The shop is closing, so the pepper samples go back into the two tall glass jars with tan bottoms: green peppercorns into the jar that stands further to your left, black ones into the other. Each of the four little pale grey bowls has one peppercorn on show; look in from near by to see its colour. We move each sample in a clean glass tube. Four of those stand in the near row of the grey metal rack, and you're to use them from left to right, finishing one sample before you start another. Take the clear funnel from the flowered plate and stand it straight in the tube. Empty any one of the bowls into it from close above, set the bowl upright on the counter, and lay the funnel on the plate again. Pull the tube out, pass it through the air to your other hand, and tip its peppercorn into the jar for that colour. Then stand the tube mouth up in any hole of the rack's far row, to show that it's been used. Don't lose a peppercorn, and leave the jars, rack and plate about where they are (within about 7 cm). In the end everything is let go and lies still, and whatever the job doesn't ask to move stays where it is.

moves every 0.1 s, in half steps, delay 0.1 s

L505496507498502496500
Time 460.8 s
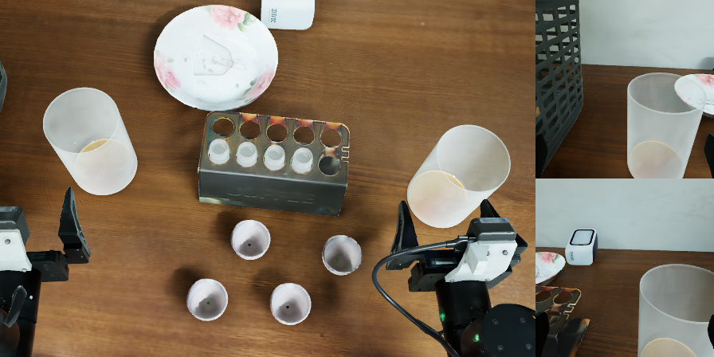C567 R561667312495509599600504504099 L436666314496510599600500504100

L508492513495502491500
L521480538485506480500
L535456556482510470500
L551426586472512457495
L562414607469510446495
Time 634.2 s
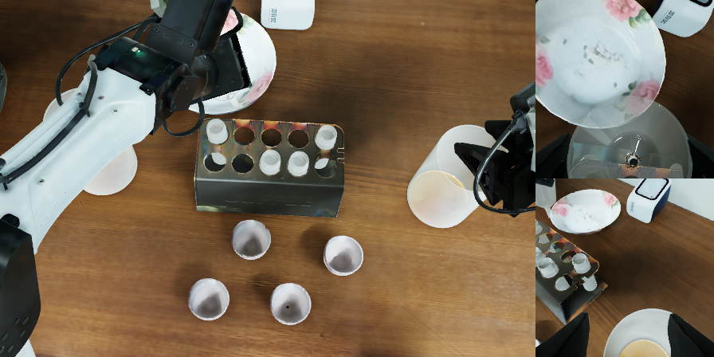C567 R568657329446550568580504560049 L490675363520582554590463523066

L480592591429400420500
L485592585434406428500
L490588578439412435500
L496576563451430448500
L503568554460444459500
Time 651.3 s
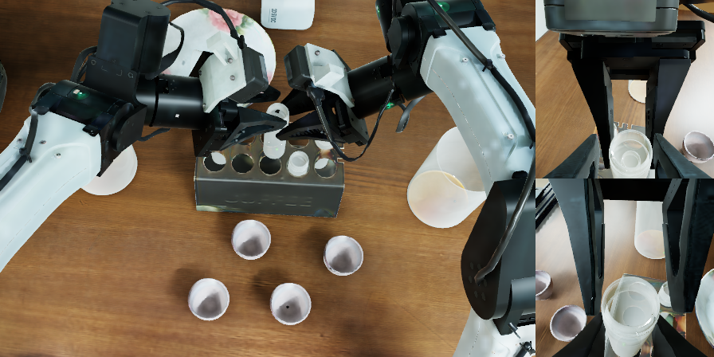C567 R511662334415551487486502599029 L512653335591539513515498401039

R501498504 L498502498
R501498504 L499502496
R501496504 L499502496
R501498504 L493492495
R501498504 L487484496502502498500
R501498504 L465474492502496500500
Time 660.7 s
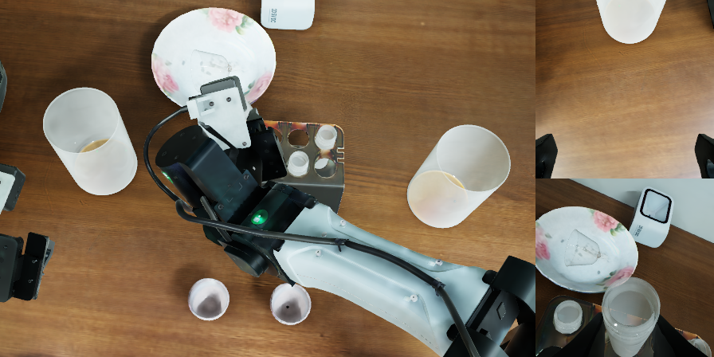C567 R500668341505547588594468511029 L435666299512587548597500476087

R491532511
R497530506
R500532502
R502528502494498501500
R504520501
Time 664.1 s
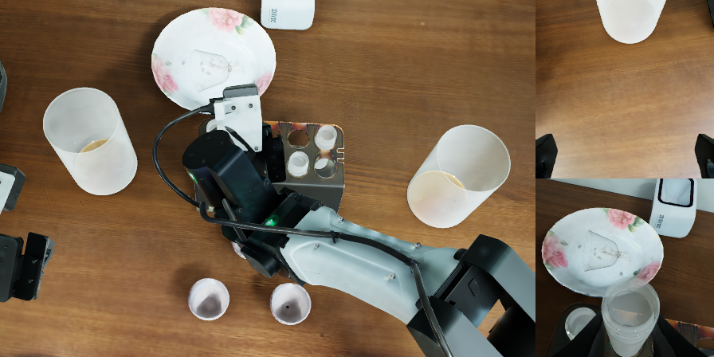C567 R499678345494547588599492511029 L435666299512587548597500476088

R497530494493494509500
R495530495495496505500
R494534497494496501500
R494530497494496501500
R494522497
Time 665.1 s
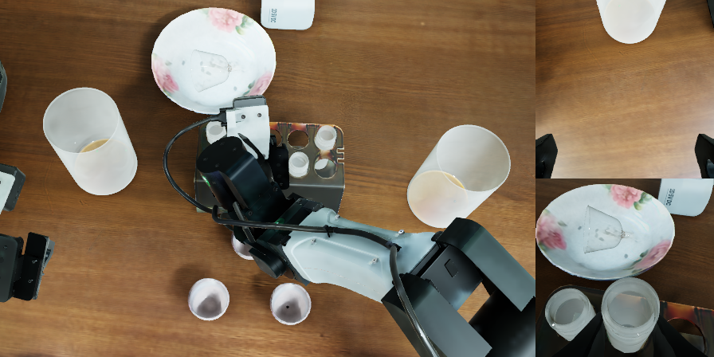C567 R500688345491551586599497512029 L435666299512587548597500476088

R494512499
R494506499
R494502499
R494500499
R494500499
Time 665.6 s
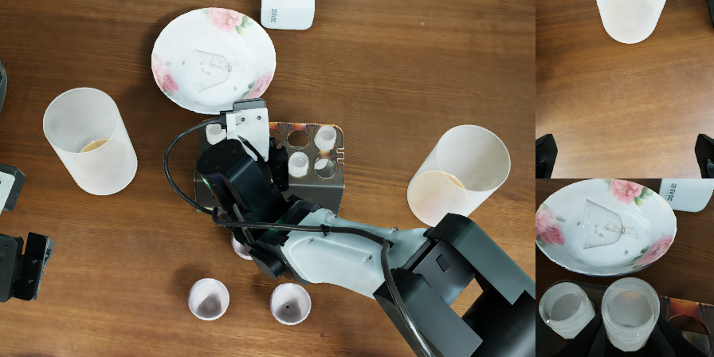C567 R500689345491551586599497513029 L435666299512587548597500476088

R494500499
R494500499
R494500499
R494500499
R496500501
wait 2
R496500499
hold
R498500500498500500514
R498500500498500500509
R500498502
R504496501
R504496501
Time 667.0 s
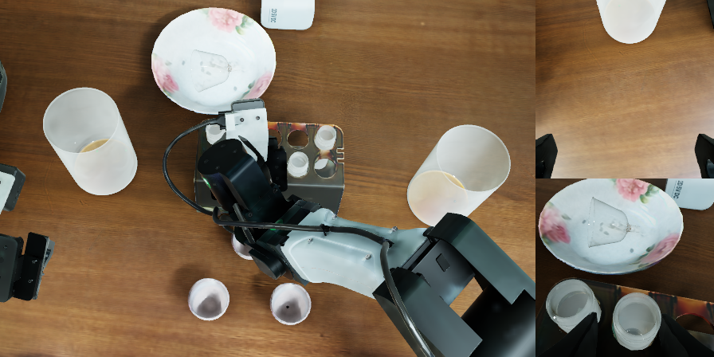C567 R499690345488552585599499514038 L435666299512587548597500476088

R502496502
R502494504
R499476506504502501500 L505498509498496496500
R493460509506502503500 L510494517495494493500
R496438497504496501500 L530482547490486483500
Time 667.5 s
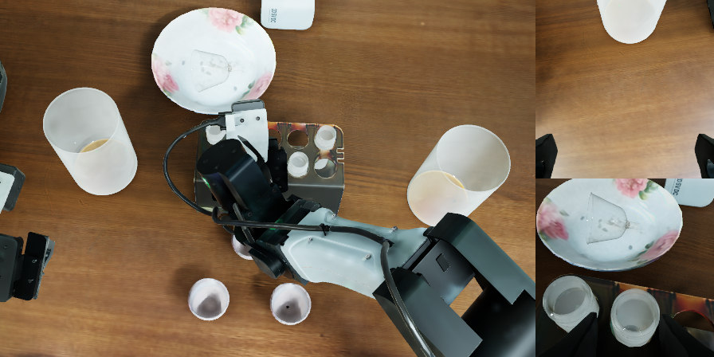C567 R499690345489553584599498514038 L436666299513587547597499477088

R498418486502492500500 L546468575485480476500
R517394474496474497500 L562454609480466468500
R528380468491458495500 L571448626475454465500
R564386464485444494500 L578450639471440465500
R588400462481436492500 L581454643469430466500
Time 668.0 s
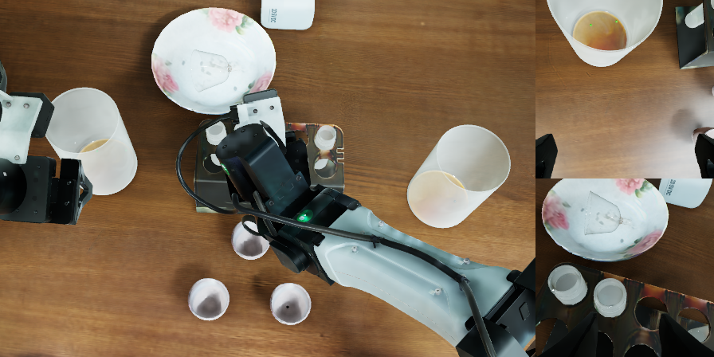C567 R507679339486562577597493524038 L447662317523591534597479489088

R602418465481436496505 L581464643467418466500
R602430465486436504505 L579474645464410468500
R605436468498440514505 L579490645461400467496
R605436470507444523500 L579504647461394467500
R603434473522450527500 L576530639457386465500
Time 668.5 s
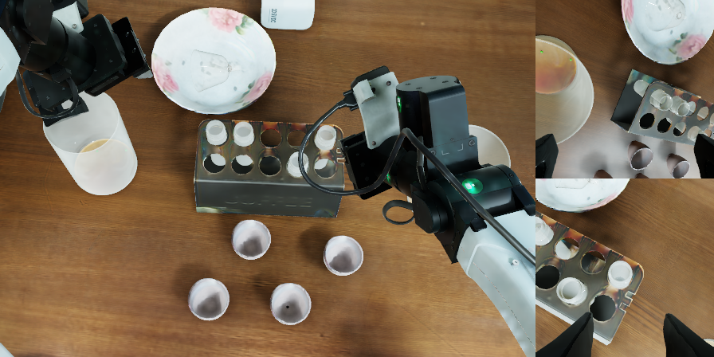C567 R540668333472575560590499543044 L464658347528593524583464542086

R600430477536454532500 L574550634455378465500
R584430481544460531500 L563578615455378463500
R570434483550464528500 L557598598455378463500
R541444489543470521500 L545604571461392465500
R521460493536474515500 L539606553466404468500
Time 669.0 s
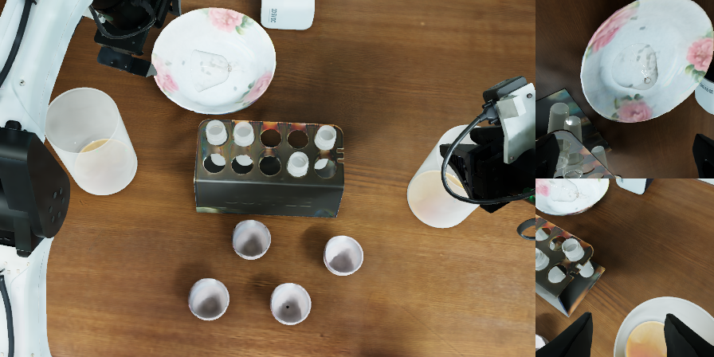C567 R567661329456561566586507551044 L474673372530593520525472593085

R498466498525480509500 L529588524471430476500
R490472499519484506500 L523582503473450481500
R488476500512488502500 L518562496480470488500
R490480501510492503500 L515542492485484494500
R492482501510492503500 L513522494492492497500
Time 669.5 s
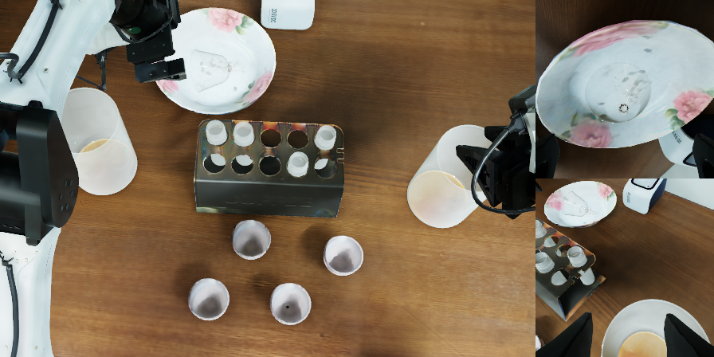C567 R569659328449553568582506557044 L477686378533592522486482597085

R492484501508494503500 L514520496494498497500
R494486501508494501500 L514520496
R498490500506496501500 L514520496
R500492502 L512520496
R500496502 L510516499
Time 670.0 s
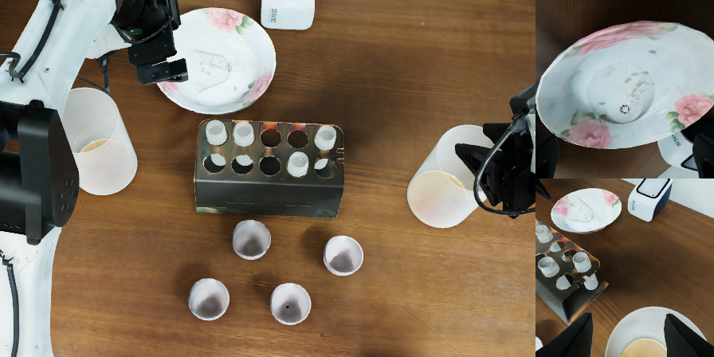C567 R568657328446550568580505560044 L477687377534592521483485597085

L508508499
L504502499
hold
L500496502
hold
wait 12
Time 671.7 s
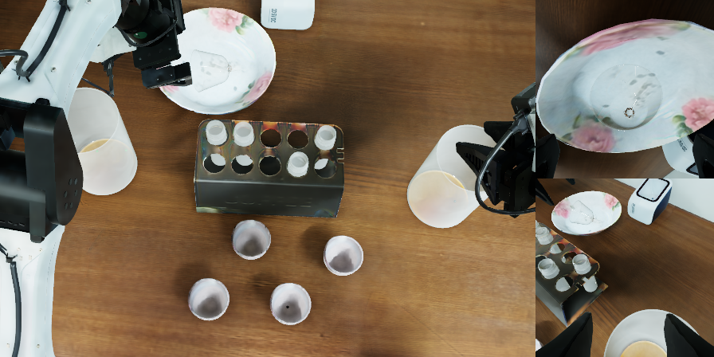C567 R568656329446549568580505560044 L479689377534592519483486598085

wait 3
L502506500
L504514501
L511534507500498500500
L517554506
L520578501492496503500
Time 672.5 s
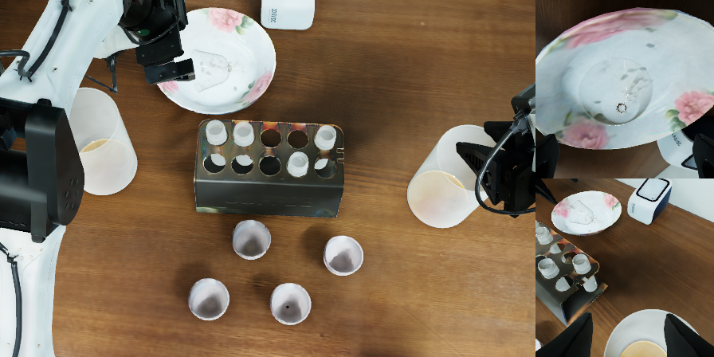C567 R569656329446549568580505560044 L480689380535591523484482597085

L520594495488496504500
L513588494488496504500
L507576493491496505500
L499554492493496505500
L495540491493496505500
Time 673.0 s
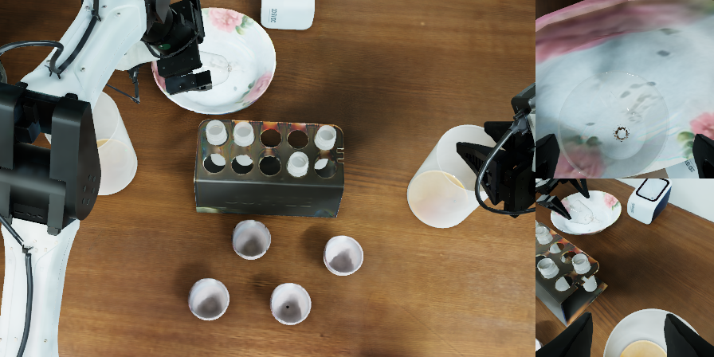C567 R569657329446549568580504560044 L485700382536591522484483597085

L492532487493496505495
L491528489495496505495
L491526489495498505500
L490526487495498505500
L490524487495498505500
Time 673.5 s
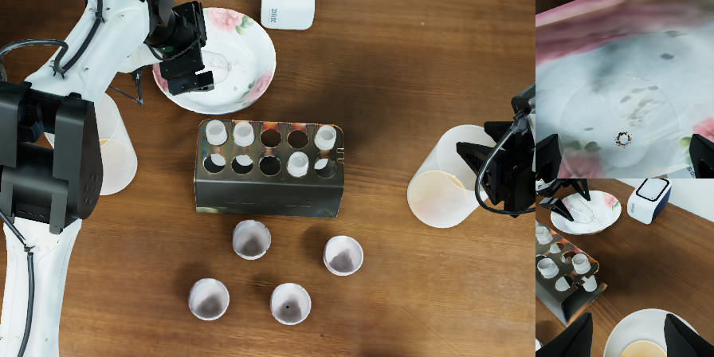C567 R569657329446549568580504560044 L486702382536591521483484597080

L493520491495498505500
L494510497
L496506499
L498504498
hold
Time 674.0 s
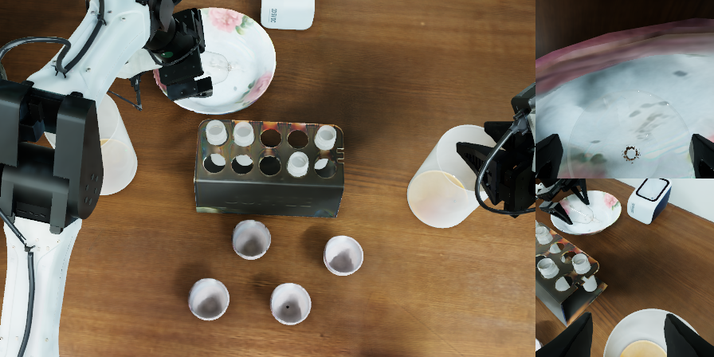C567 R569657329446549568580504560044 L485704381534592520483485597080

hold
hold
hold
hold
L500496502
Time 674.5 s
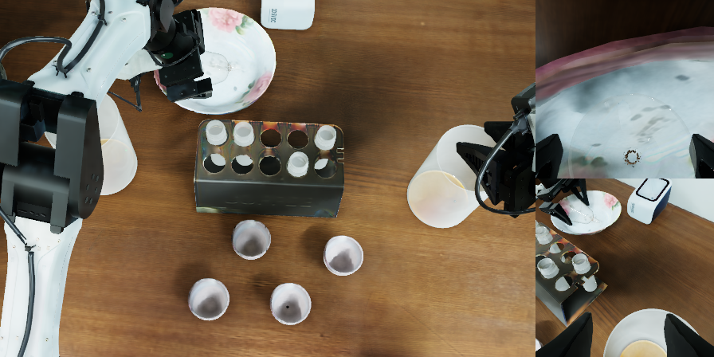C567 R569657329446549568580504560044 L485705380534592520482486597080

L500496502
L500496502502500500495
L500496502502500500495
L500498500500500500492
L500498500500500500492
L500496500502500500492
L500496502502500500492
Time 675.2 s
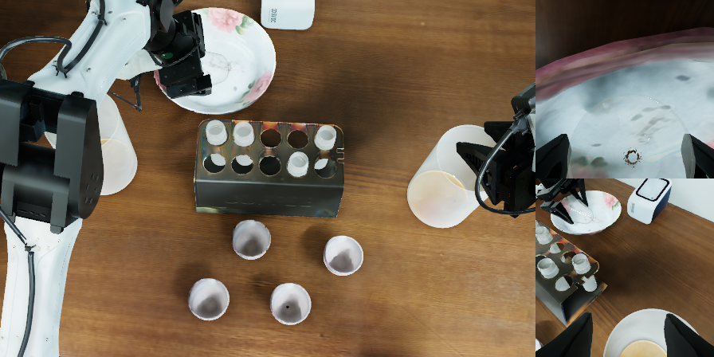C567 R569657329446549568580504560044 L485705380534592519482486597068

L500498498500500500493
L500498500500500500494
L500498500500500500495
L500498500500500500506
L503478508506502499500
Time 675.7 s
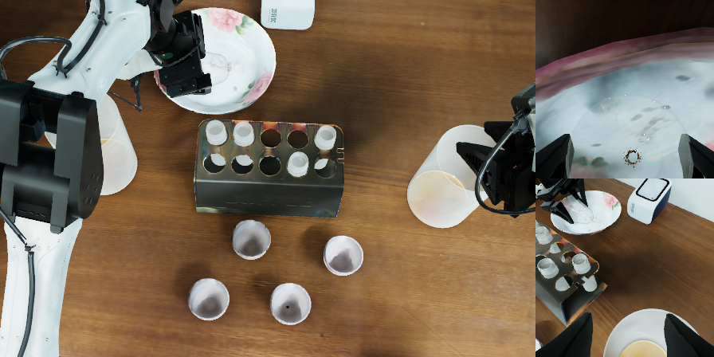C567 R569657329446549568580504560044 L485705380534592519482486597066

L506456517512504498500
L510436513520518501500
L515414508529532504500
L525392487544560510500
L530370470557580517500
L542364448569600521500
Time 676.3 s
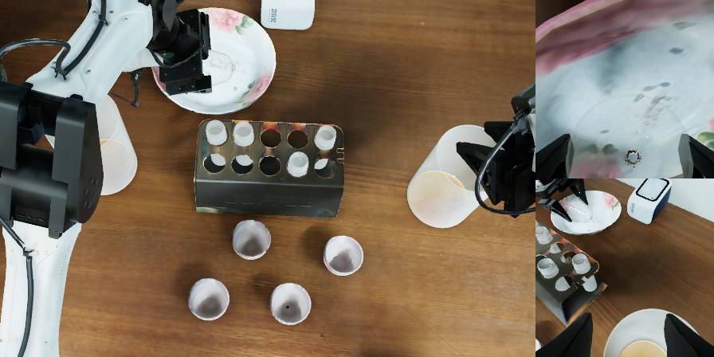C567 R569657329446549568580504560044 L487699378535591522499477597066

L548372435574612527500
L550390419575618533500
L551404415577620536500
L552408417582620538500
L554406418586620539500
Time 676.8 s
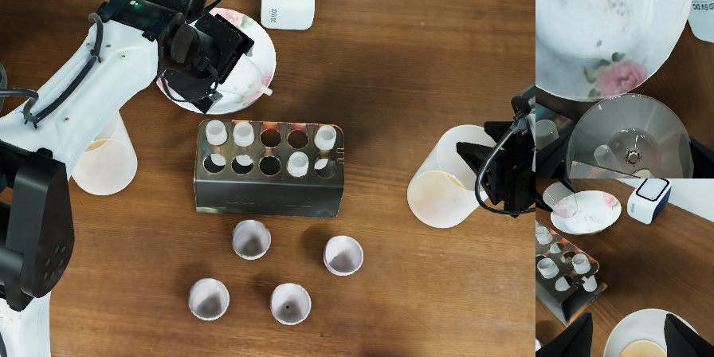C567 R569657329446549568580504560044 L499680363542584533561446558066

L554410420592618539500
L554414420594614538500
L550426421596610540500
L550436421598608542500
L545452428598600542500
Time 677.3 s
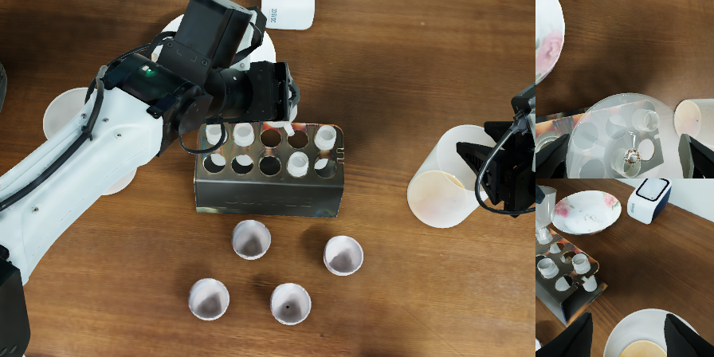C567 R569657329446549568580504560044 L512666346554573541584453472066

L540466434596594540500
L528488450583576534500
L519504461572562529500
L509510475551542520500
L502510484536528513500
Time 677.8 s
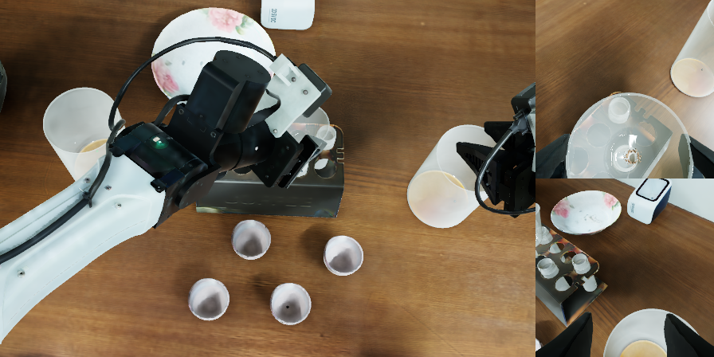C567 R569657329446549568580504560044 L520666335564562544560495420066

L499496492523516505500
L499488496516510502500
L500480498512506498500
L500478498512504498500
L500478498510504499500
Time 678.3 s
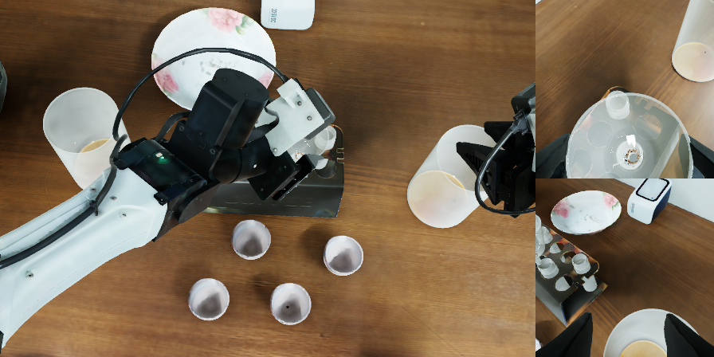C567 R569657329446549568580504560044 L520670333565562544553505415066

L499478496510504499500
L500476498510504497500
L500478498508504497500
L500486498
L500494500
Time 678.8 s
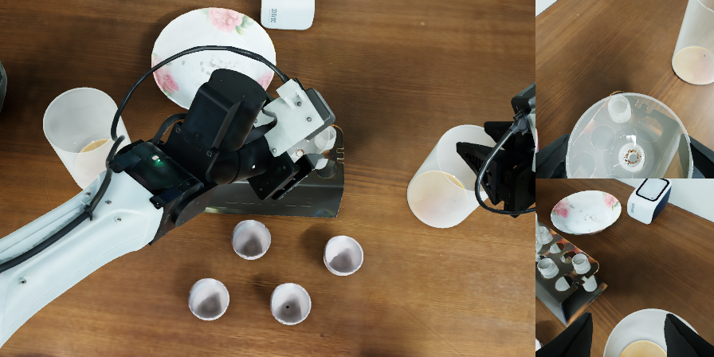C567 R569657329446549568580504560044 L520667333566559546552508415066

hold
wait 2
L500502502
L500506502
L501514504498498502500
L501524504497498504500
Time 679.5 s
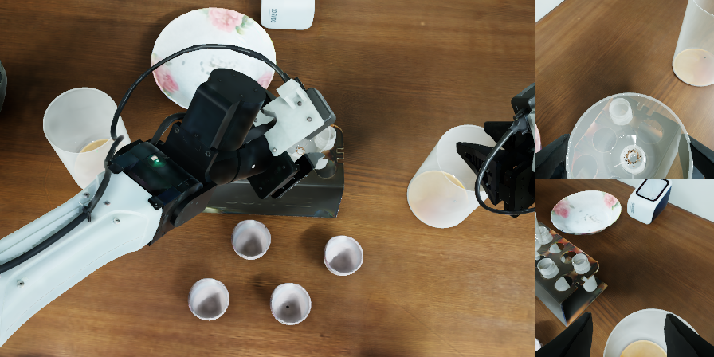C567 R569657329446549568580504560044 L520667333566559546552509415066

L501534506495498507500
L503544506493500509500
L503548506493500509500
L505548505493500507500
L505544505493500507500
L503546506493498507500
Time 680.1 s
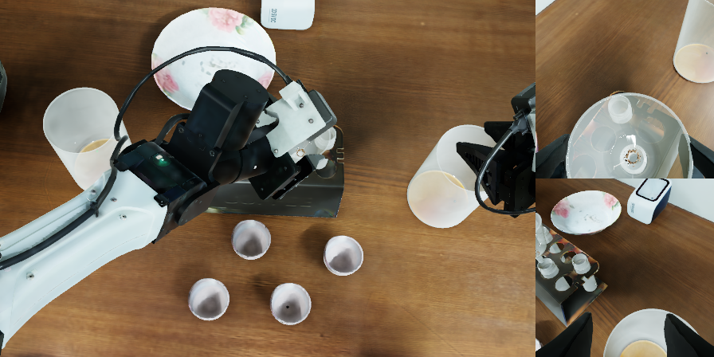C567 R569657329446549568580504560044 L521669334566560546551509415066

L503546506493498507500
L503542506493498507500
L503542506493500507500
L502538504495500505500
L502532504495500505500
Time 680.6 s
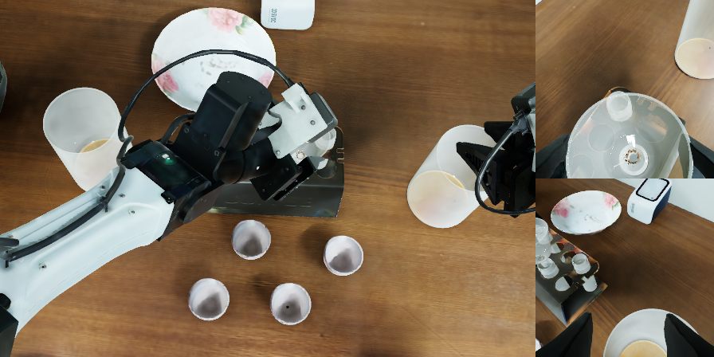C567 R569657329446549568580504560044 L521672335565561545551508415066

L500528502495498505500
L500530502495498507500
L500530502495498507500
L500530502495498505500
L502524502495500505500
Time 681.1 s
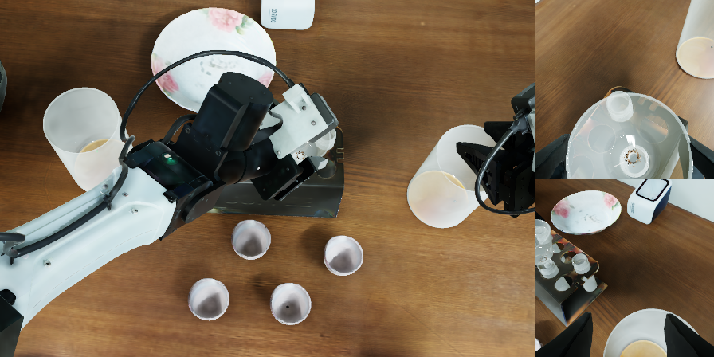C567 R569657329446549568580504560044 L521674335564562545551508415066

L502514500
L502504500
hold
L502496500
hold
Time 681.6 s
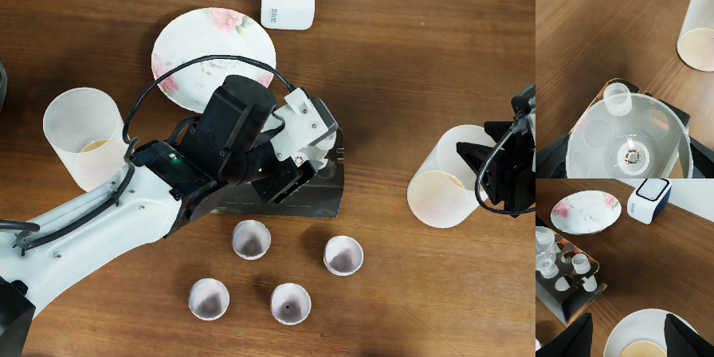C567 R569657329446549568580504560044 L521676335563564543551507414066

L502496502
L502494502
L502494502
L502494502
L502494504
L502494504
L502494502
L502494504
L501496504
L500496502
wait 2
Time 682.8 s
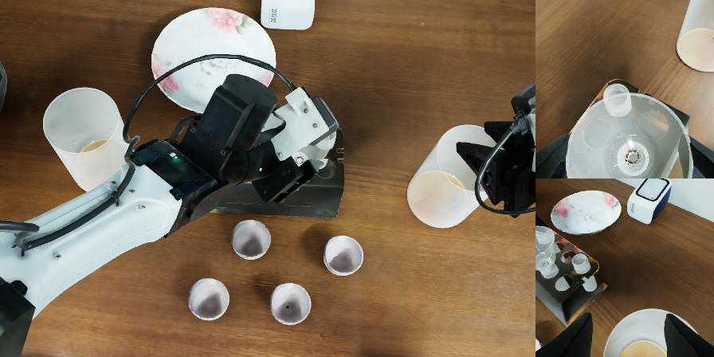C567 R569657329446549568580504560044 L522676335563564543551507414066

L500500500502500500524
L500500500500500500524
L500500500500500500513
hold
hold
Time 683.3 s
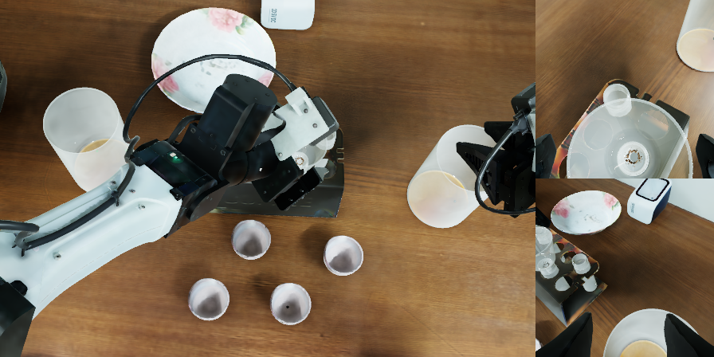C567 R569657329446549568580504560044 L522676335563564543551507414089

hold
L500482502504500498500
L501464506505500495500
L489448491504498498500
L477434477
L463430444500498498500
L455432419498498498500
L453472383492502503500
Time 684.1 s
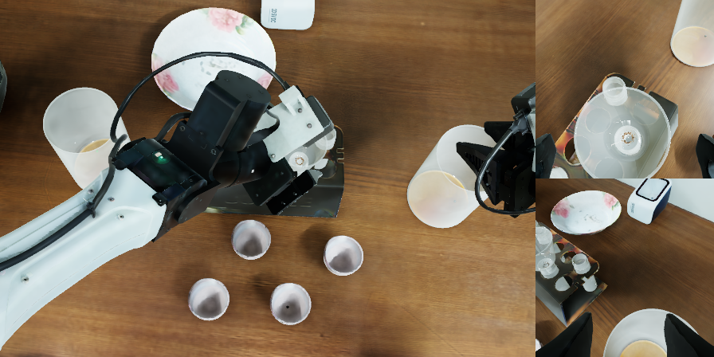C567 R569657329446549568580504560044 L518669330562566543551507414089

L449522357485504508500
L454570347481508512500
L458590350480508515500
L469604367482510516500
L477610382482510516500
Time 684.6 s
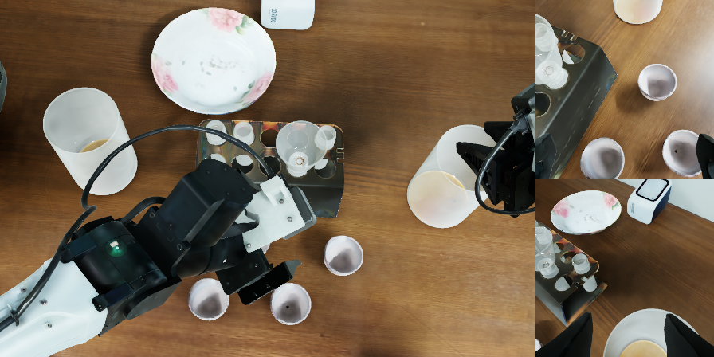C567 R569657329446549568580504560044 L512673301561572531542504409089

L485600413486506514500
L490584437489502511500
L490558467493498509500
L485548480493496509500
L483536490493496507500
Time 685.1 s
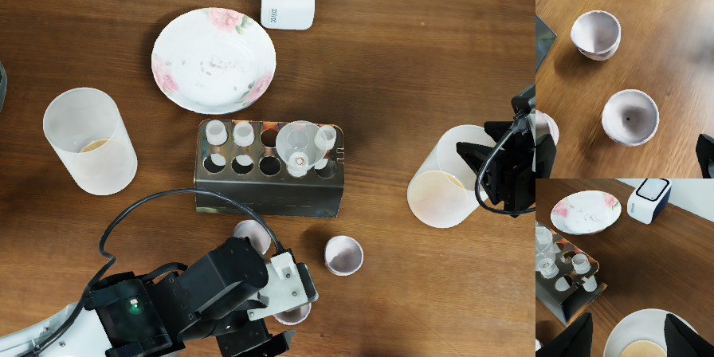C567 R569657329446549568580504560044 L512687286559578522534501406089

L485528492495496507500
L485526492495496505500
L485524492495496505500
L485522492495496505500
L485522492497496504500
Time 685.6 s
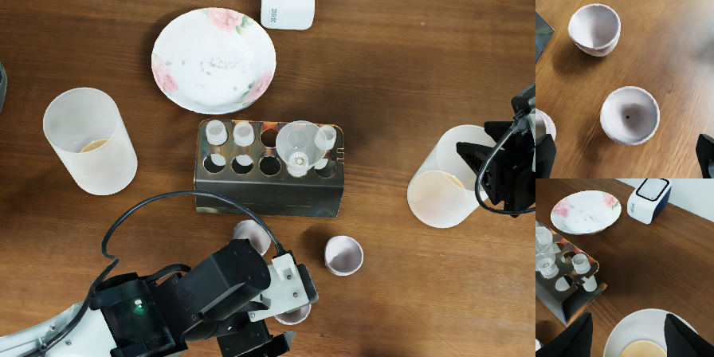C567 R569657329446549568580504560044 L512688286558579522535501406089

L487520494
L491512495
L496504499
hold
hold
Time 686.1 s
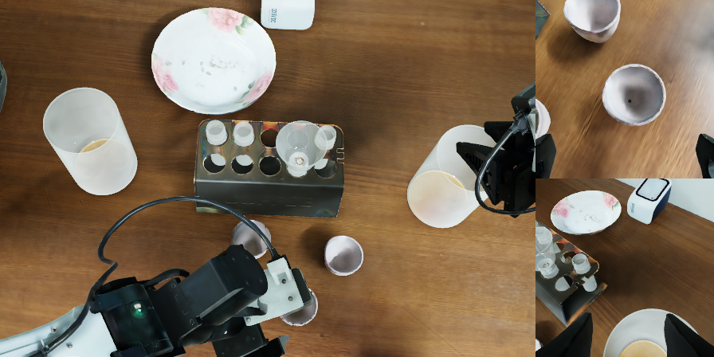C567 R569657329446549568580504560044 L510691285555580522536500407089

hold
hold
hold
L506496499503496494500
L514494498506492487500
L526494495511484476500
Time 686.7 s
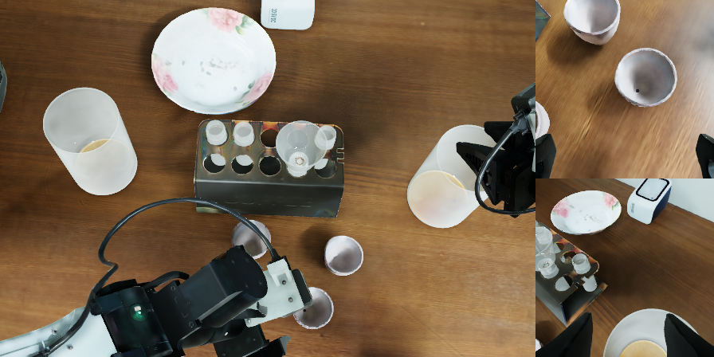C567 R569657329446549568580504560044 L511691284557579523537501407089

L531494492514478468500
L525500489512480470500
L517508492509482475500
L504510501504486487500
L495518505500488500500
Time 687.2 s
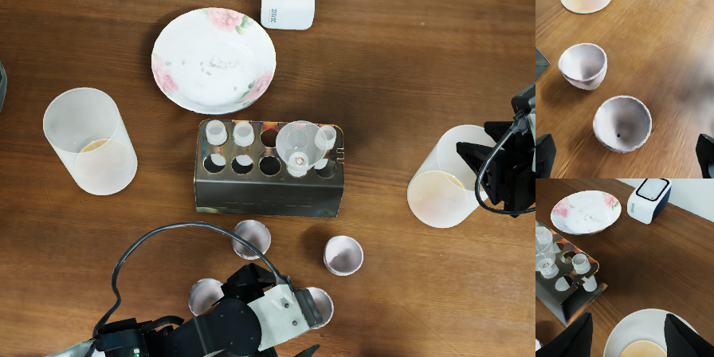C567 R569657329446549568580504560044 L519689281572560535543500410089

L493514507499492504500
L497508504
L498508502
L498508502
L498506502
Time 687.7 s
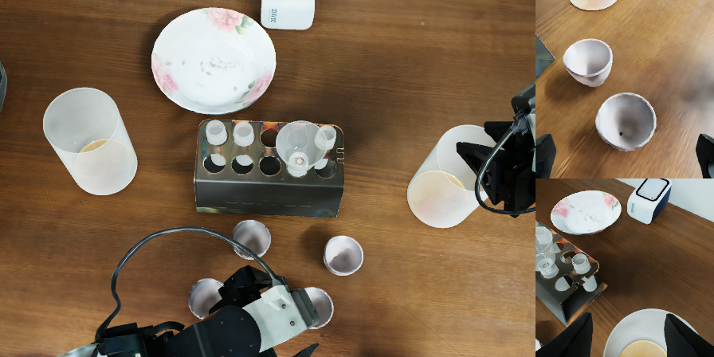C567 R569657329446549568580504560044 L518690282571560537547500411089

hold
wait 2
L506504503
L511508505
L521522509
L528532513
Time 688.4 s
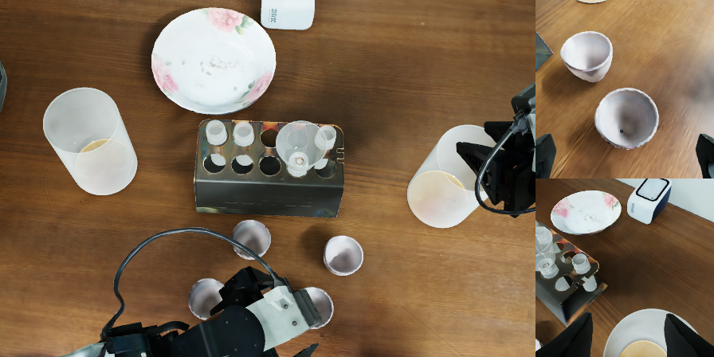C567 R569657329446549568580504560044 L519693282570561537547500412089

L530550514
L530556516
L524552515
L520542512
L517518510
